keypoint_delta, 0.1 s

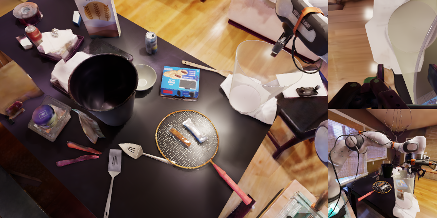R 458 644 597, 2 100 1, -67 2 -75, 55. Camera 959, 0 89 46, 100 0 0

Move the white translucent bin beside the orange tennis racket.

R498510495498500500505502506
